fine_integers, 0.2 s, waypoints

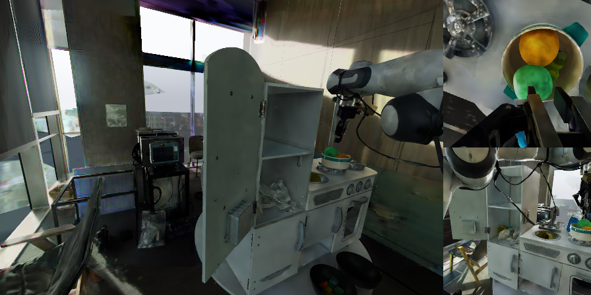R 572 -410 616, 17 -8 -98, -36 92 -13, 27. Camera 47 490 759, 87 -43 -23, -44 -90 3
57224,-41039,61613,-5599,29324,-1597,2695

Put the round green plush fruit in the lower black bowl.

58075,-41396,61222,-2824,29649,-744,6107
